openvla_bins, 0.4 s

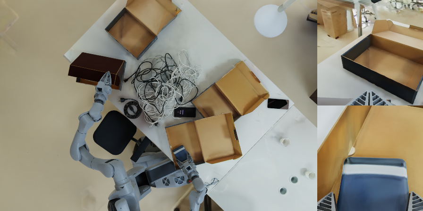R 181 395 1993, -31 -50 81, 85 -53 0, 94. L -345 -221 1752, 13 -83 55, 99 15 -2, 0. Base. Camera 2033, -2 -1 -100

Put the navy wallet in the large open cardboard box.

129 127 132 128 128 128 234 134 100 137 128 129 129 0 128 128 128
